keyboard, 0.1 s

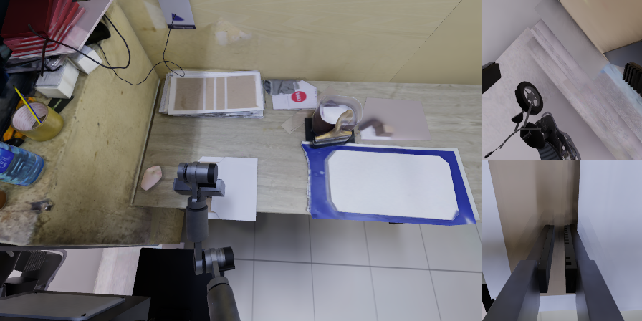R -148 871 180, 6 100 0, 100 -6 -6, 8. L -838 547 161, 1 95 31, 71 21 -67, 92. Camera 886, -2 94 35, 100 2 0

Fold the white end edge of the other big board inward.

R> l1 z19
